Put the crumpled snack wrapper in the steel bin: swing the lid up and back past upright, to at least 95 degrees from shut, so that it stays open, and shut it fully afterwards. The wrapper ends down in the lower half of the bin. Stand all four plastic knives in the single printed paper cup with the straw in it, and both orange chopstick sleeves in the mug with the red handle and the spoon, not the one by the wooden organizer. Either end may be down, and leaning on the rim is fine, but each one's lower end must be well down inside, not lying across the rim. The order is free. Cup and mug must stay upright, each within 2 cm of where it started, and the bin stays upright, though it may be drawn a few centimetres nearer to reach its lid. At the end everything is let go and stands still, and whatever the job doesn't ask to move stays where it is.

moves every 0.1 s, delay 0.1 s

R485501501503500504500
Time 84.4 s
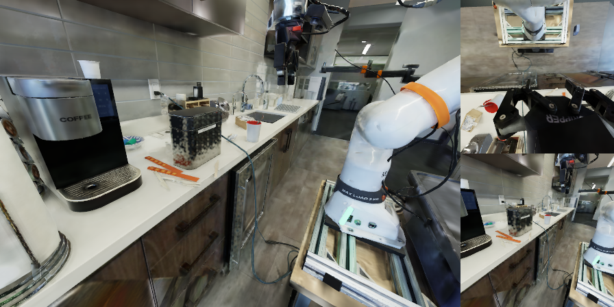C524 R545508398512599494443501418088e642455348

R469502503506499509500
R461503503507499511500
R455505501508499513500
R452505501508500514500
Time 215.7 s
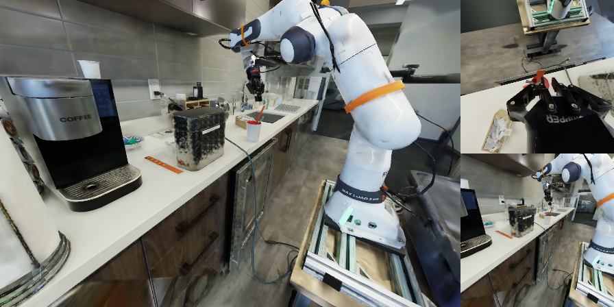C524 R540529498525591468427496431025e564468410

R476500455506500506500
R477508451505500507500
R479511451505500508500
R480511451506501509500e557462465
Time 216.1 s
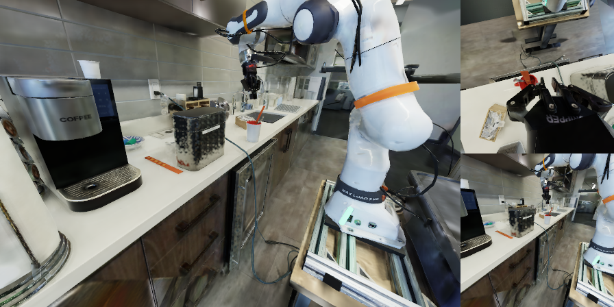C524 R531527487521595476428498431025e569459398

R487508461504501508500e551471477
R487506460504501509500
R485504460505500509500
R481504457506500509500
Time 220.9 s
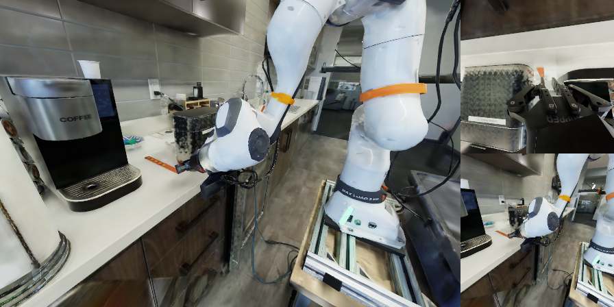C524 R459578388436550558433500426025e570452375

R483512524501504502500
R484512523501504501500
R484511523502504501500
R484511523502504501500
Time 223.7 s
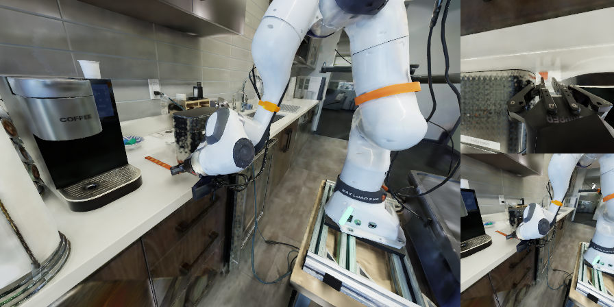C524 R453583396437549561430499428025e562458380

hold
hold
hold
hold
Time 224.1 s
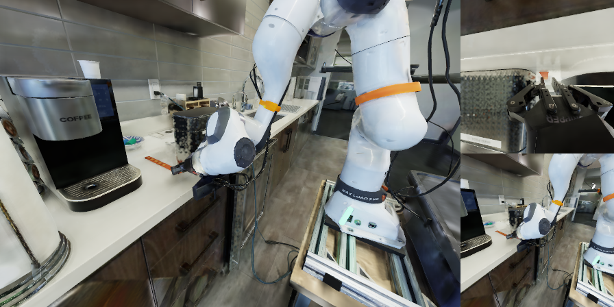C524 R454583396437548561430500428025e562457380

hold
R499504504
R499508509
R498511510
R498514511
R498518509
R497520506
R497518505
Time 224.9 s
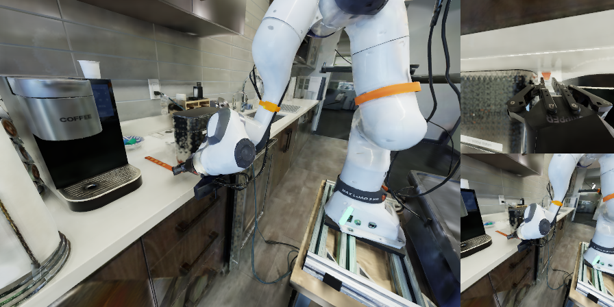C524 R454584398437548561431501428025e562458380

R496515504
R495511504
R494509504
R494509504499501501475
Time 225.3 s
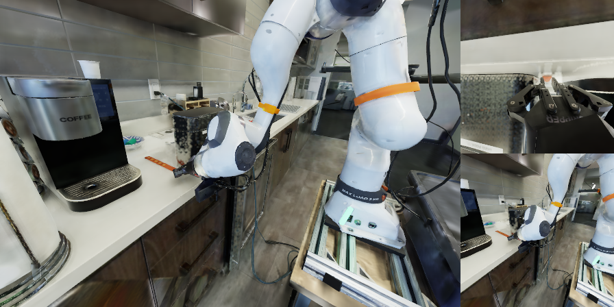C524 R455586398437549561431502428025e561459381

R494508503499501501475
R495507502499501501478
R497505501499500500488
R500504500
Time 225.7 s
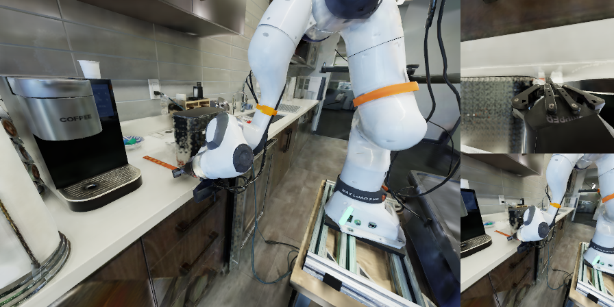C524 R453587399437548561430500428002e559460382

R502504499
R502504499
R502504499
R502504499
R502504499
R502504499
R502504499
R503490493
R503477487
R504463481
R504450477
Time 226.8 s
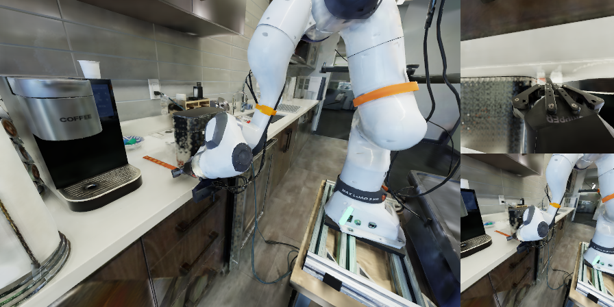C524 R453587398437549560430499428000e560459381

R503451483
R504458489503500502500
R507469496503501501500
R508478499503501501500
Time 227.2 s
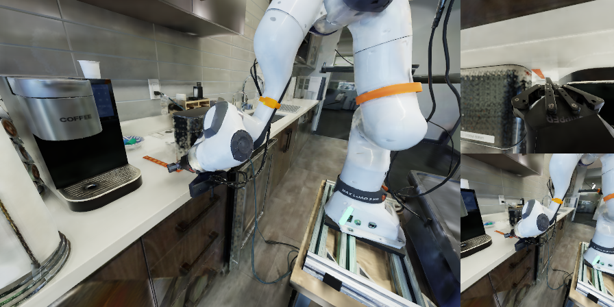C524 R452579393437550559431498428000e564456379

R507481500503501500500
R506481500503501501500
R505481499503501501500
R504484499
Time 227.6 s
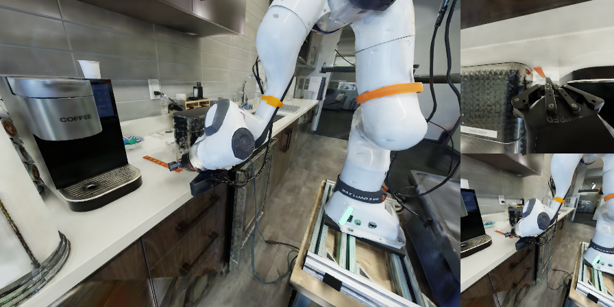C524 R453578393438550560430499428000e566455378

R503489499
R501495501
hold
R499503502
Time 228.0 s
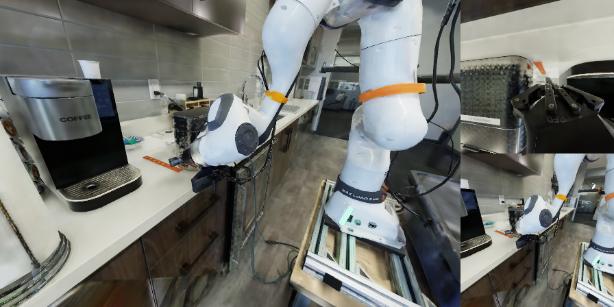C524 R454574393437549561430500428000e569453376

R498503501
R498503500
R497503500
R497504499
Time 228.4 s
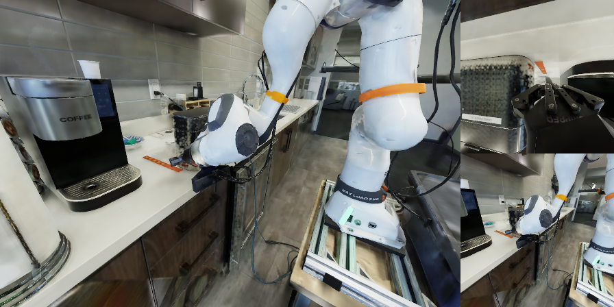C524 R454574393437548561430500429000e569453376

R497504499
R497504499
R497503499
R497501499
R497500499
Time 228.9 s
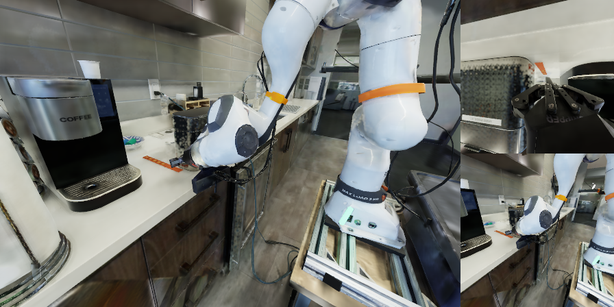C524 R454575393438549561430500429000e568453377

R498500500
hold
hold
hold
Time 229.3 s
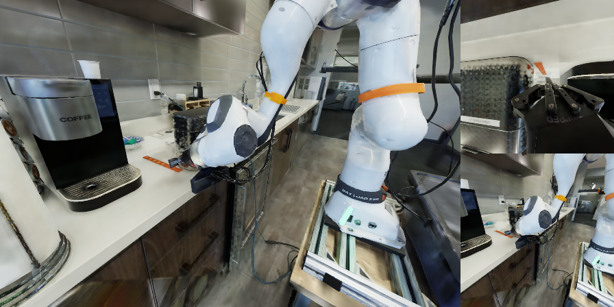C524 R454575393438549561430500429000e567454377

hold
R496506508497507498500
R492513516495514496500
R488519522493520494500
R485524524492523493500
R484526523492521493500
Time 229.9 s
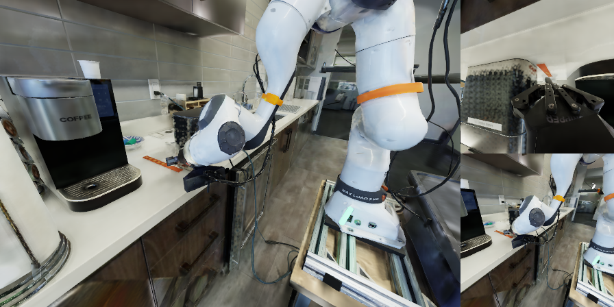C524 R453577397448553567420499439000e564456378

R485527521492519493500
R488524517494512495500
R491521513496507497500
R494517510498503498500
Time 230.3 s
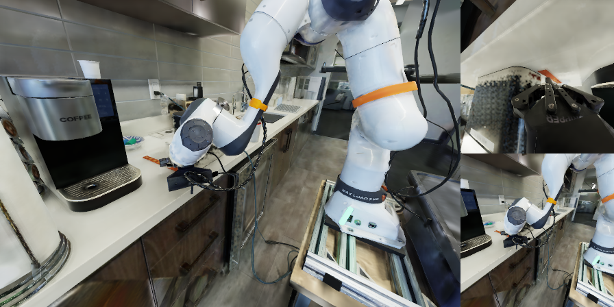C524 R450584402464560571411500454000e557462381

R497515508
R498509506
R499506505
R501506498
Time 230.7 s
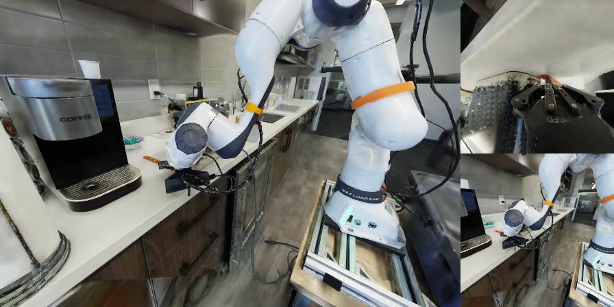C524 R449587404465561571410500456000e554464382

R503506492
R504506486
R505505481
R507506476
R508506474
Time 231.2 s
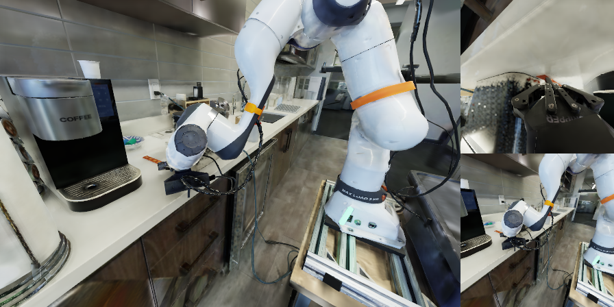C524 R449587401465561571410501456000e554464382

R509505475
R509501477
R509501478
R510501478
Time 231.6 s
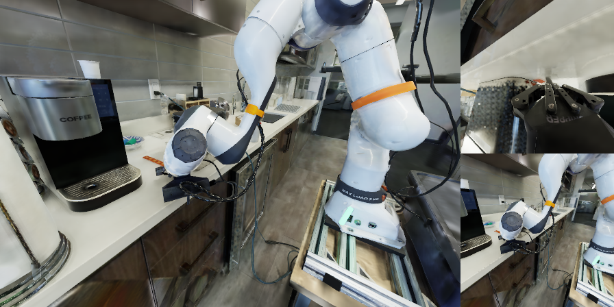C524 R449588394465562571411501455000e553465380

R509501484
R508501490
R507501495
R506496498498498500538
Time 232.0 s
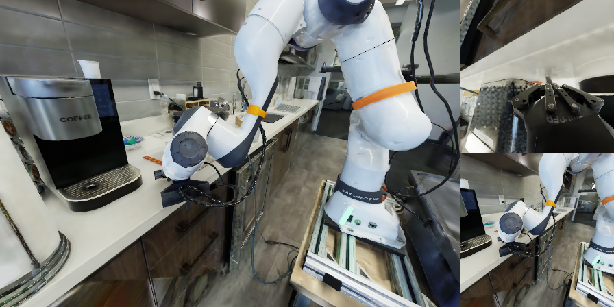C524 R450588390465562571411501455000e553464378

R506490498497493499538
R505487498495486498535
R504484498494480497526
R503481501494476496517
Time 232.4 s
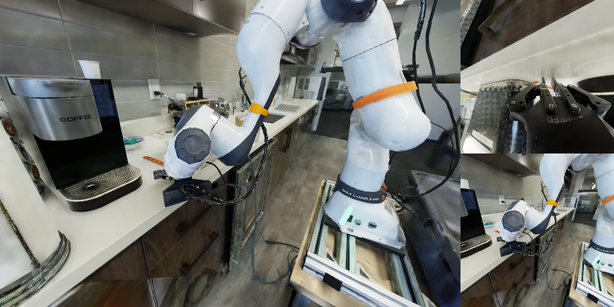C524 R451588389463564567413500451026e555463379

R503479504495474496508
R504480504497480497500
R505483504499486498500
R505486502501492499500
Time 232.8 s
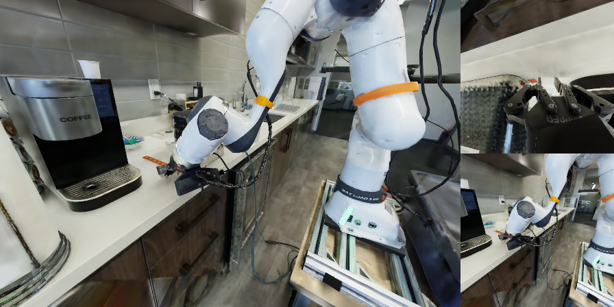C524 R450585389454570554424499435039e561459381

R503489499502494500500
R502490500502495501500
R501490500502495501500
R501490501501496501500
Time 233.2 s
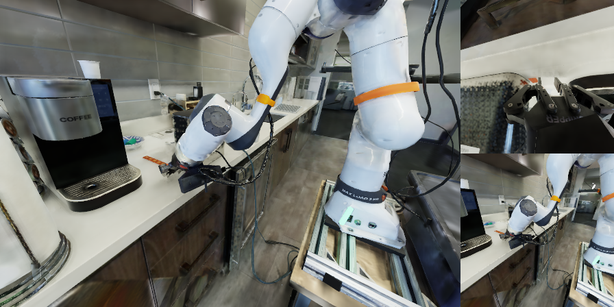C524 R451584389452570553426500433039e562458381

R501492502
R501495503
R500498502
hold
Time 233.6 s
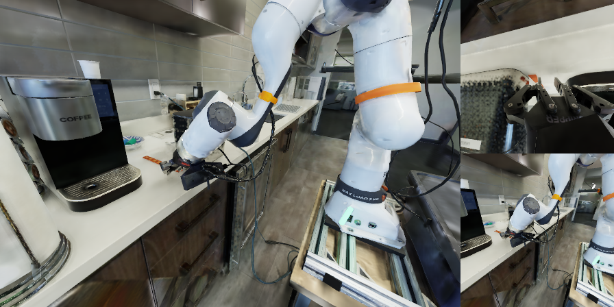C524 R451582389450569552428500431039e564456380

R499502500
R499503500
R499503500
R499502500
R499502500
R499502500
R499502500
R499502499
R488503509499507499522
R477503519498515498522
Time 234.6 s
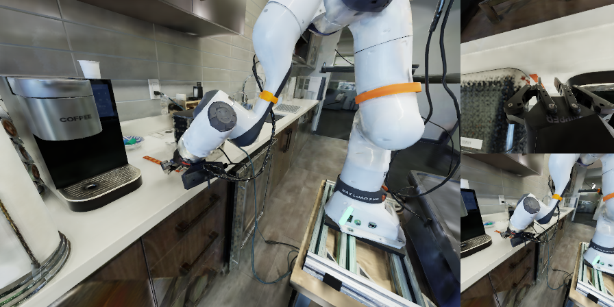C524 R452582389450569552428500431040e564456381

R467503528497522498519
R461505531497525497510
R460509531496525496500
R461511530496525496500
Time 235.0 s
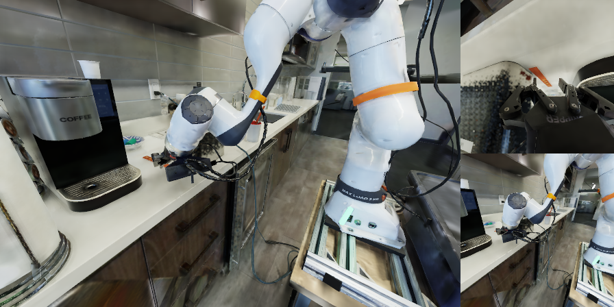C524 R444580398461571559416499445061e559460383

R464513528496524496500
R467514526496523496500
R472515525496522496500
R475515524497520496500
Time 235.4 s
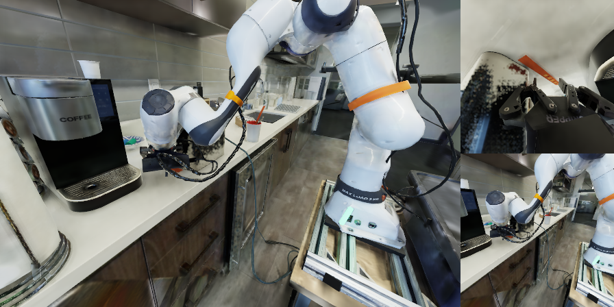C524 R435581409476574563406498466061e550469387

R479515521497518497500
R483515518497516497500
R488517510498512497500
R493517503499508497500
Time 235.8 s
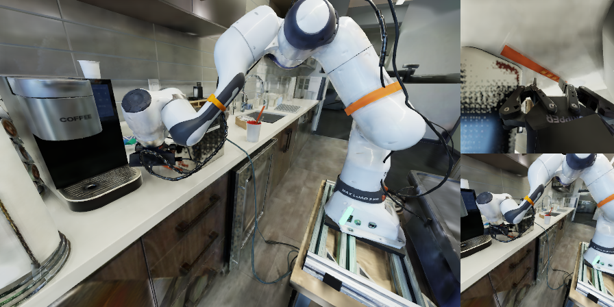C524 R429584417486576564402498481061e544477389

R497518498499505497500
R499517495499504497500
R501512495500503497500
R501507495500503497500
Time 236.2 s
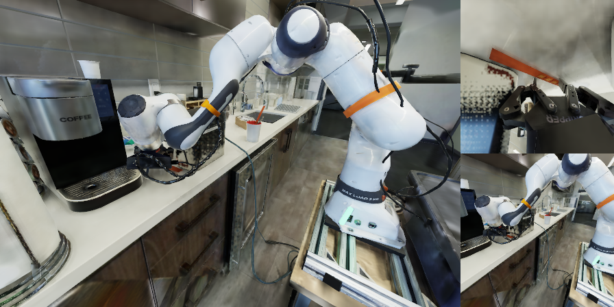C524 R428588419488576563401498484061e541481390

R508505489500501498479
R514505483500500498479
R520505477500498498482
R526506472499497498491
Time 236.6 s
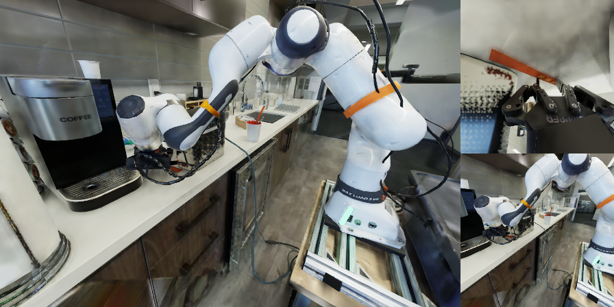C524 R428588418488576564401499483044e541481389

R529506470499496498500
R531505469499495499500
R532505469499493499500
R532505469499490499500
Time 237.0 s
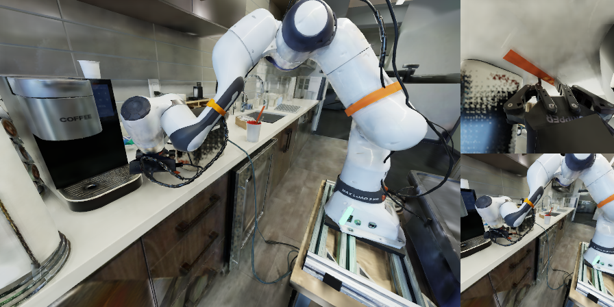C524 R431588412485576563403500477039e543477387

R531505468499487499500
R531505468499484499500
R531505468498481499500
R531504469498480498500
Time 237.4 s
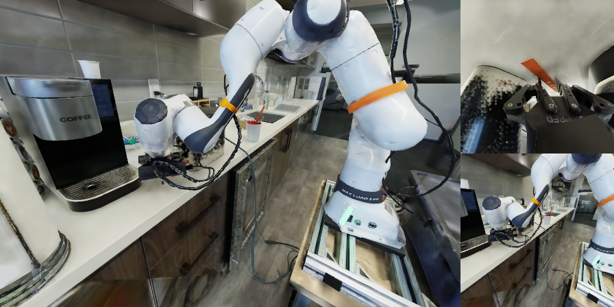C524 R435588404475576560407500462039e548471386

R531504469498479498500
R529504471498479498500
R525504477498484498500
R521504484499491497500
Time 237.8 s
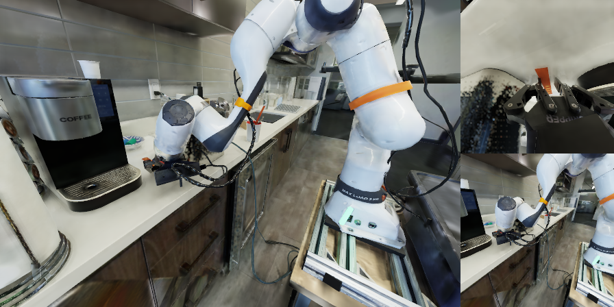C524 R440588396462577552419499441039e553465385

R517504490499496497500
R512498496502496500500
R509492500504494502500
R508487504505492505500
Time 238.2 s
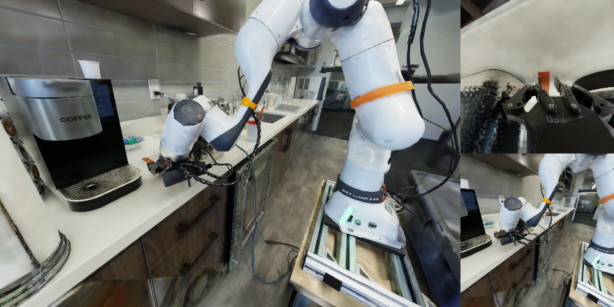C524 R442588394460576550422501437039e555464385

R507481507506492507500
R507482506504495506500
R508485504503499504500
R507489501
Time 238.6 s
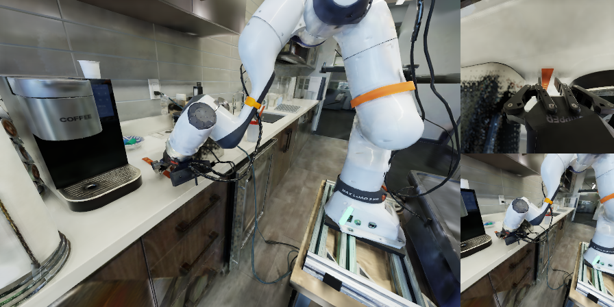C524 R442586396452572550428501430039e557462385

R506492499
R505493499
R504494499
R503494499
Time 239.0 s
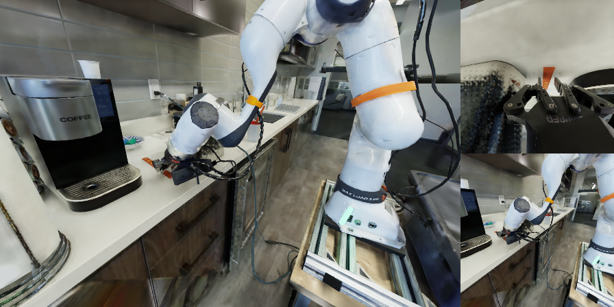C524 R443585396452572550428501430039e558461385

R502495499
R502496500
R501498501
hold
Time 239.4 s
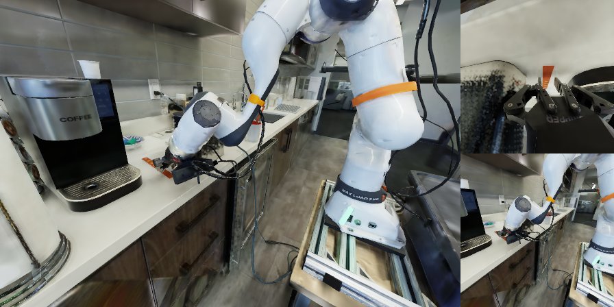C524 R443583396451571551428500431039e559460384

R500501502
R499501501
hold
hold
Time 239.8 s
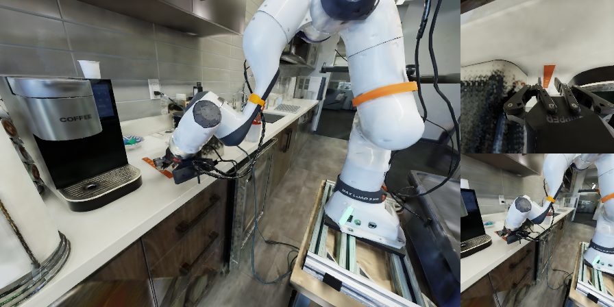C524 R444583396451570552427500431039e560460384

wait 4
R498506498499496500500
R497511497499493500500
R497515497499493499500
R498518496498495499500
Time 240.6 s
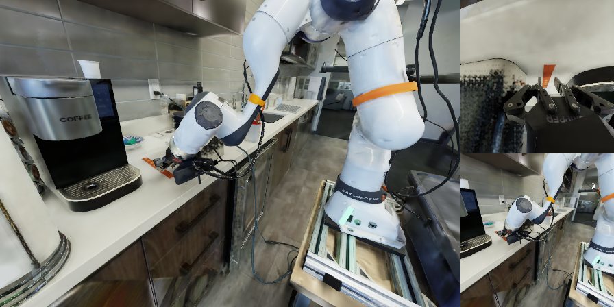C524 R443583396449569551430501429039e559460384

R499519496498497499500
R498518495497497500500
R497514496497498500500
R497511497497498500500
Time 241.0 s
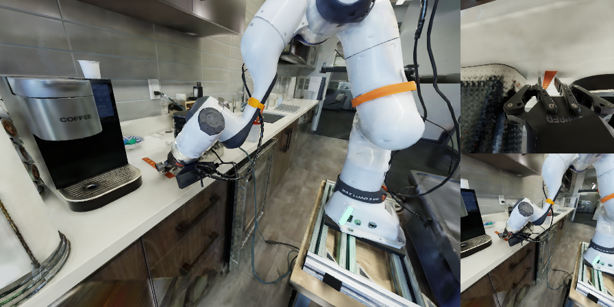C524 R444587396449570550431502427039e558461385

R496508496497499500500
R495506496497499500500
R495505496497498500461
R495505496497498500461
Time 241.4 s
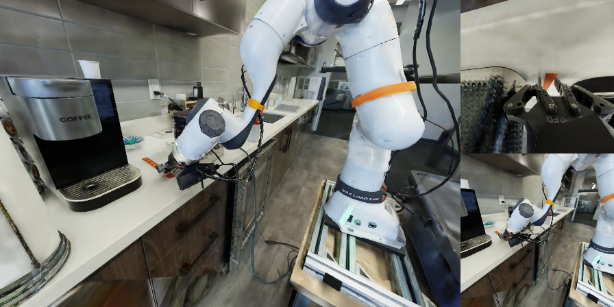C524 R444588396449570550431501427038e558462385

R496505497498499500464
R498506499499500499474
R499506500499500499483
R500506500499500499483
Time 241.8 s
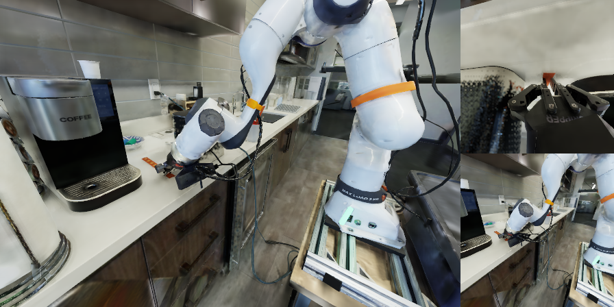C524 R443588395448570549432500427017e557462385

R501506499499500499483
R502506499
R502506499
R502506499
R502506499
R506491493
R510476488
R514462482
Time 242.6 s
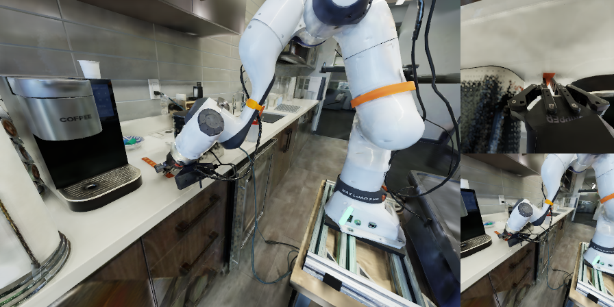C524 R442588395448570548432500427017e558462385

R517447478
R517450484
R517459492504500500490
R517472499504500500490
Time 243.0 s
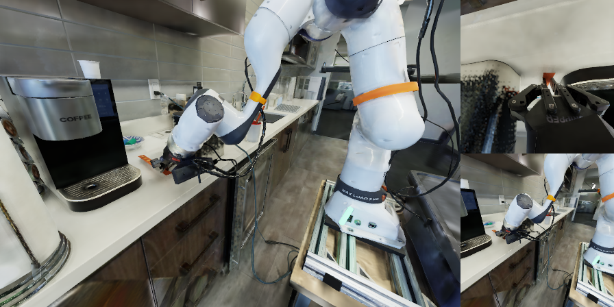C524 R443580389448572546432497426017e561459383

R515482502503500499490
R513485502503500499490
R511485503
R509484503
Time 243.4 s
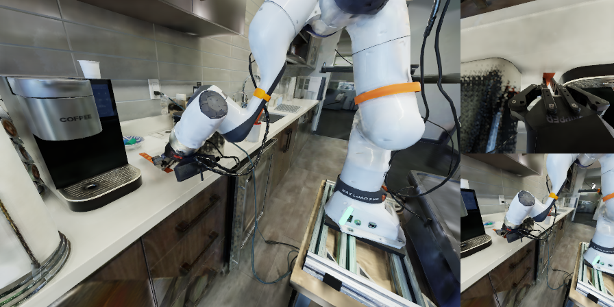C524 R445578389448572546433499426017e564457381

R507486503
R504490502
R502495501
hold
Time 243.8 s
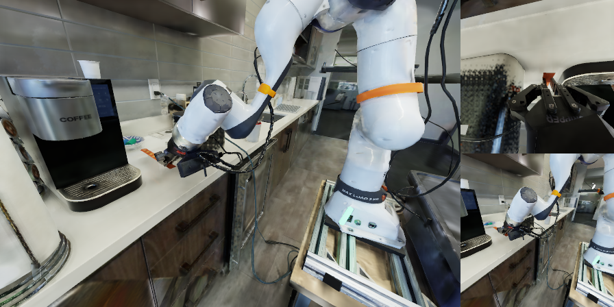C524 R447574389448571547433500426017e567454380

R499503501
R498503501
R497503500
R497503499
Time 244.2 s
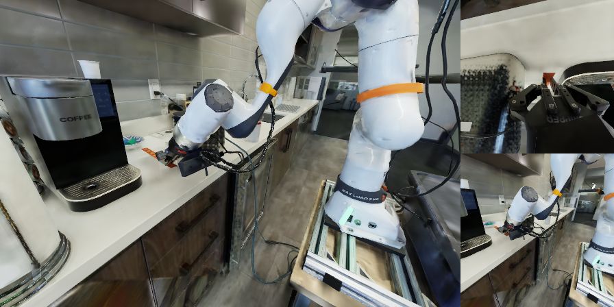C524 R447574390448571548433500426017e568454380

R497503499
R497503499
R497503499
R497503500
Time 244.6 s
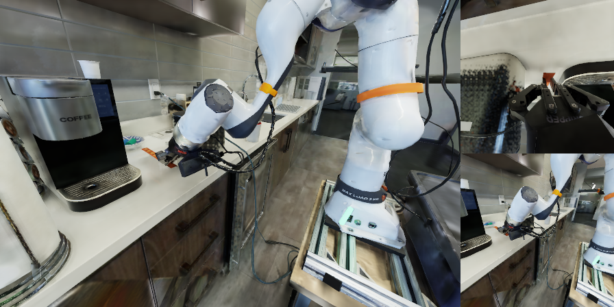C524 R447574389448570548433501426017e568454380

R497502500
R496500500
R497499500
R498499500
